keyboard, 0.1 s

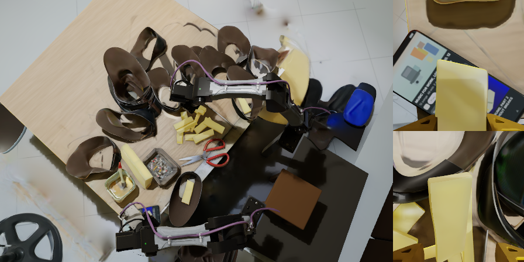R -22 1153 441, -16 94 30, 56 -16 81, 45. L -212 1165 -37, -31 89 32, 72 0 69, 26. Camera 1251, 0 97 26, 100 0 0

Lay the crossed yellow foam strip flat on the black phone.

L> a1 f1 s1 x6
